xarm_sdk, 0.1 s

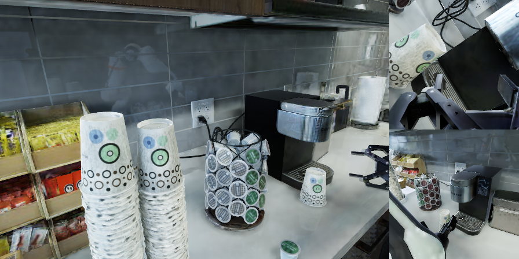R 449 -313 140, 93 35 -11, 29 -53 80, 72. Camera 147 495 514, 80 -51 -32, -54 -84 -4
arm.set_servo_cartesian([448.7, -312.9, 139.9, 97.8, -36.6, 105.8])
arm.set_gripper_position(695)

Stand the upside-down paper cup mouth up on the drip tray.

arm.set_servo_cartesian([442.3, -299.4, 138.9, 104.5, -60.8, 96.5])
arm.set_gripper_position(696)
